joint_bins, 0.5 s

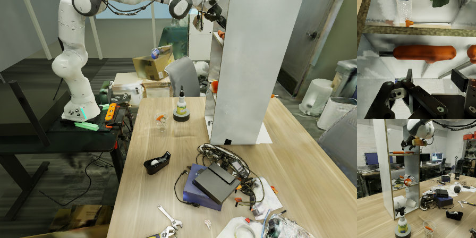R joints 1 18 0 -87 9 154 -10, 830 14 649, 75 5 -66, -7 100 0, 69. Camera 579 -1000 872, -1 80 -59, 100 1 0

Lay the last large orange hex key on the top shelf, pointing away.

128 89 128 89 128 128 128 254
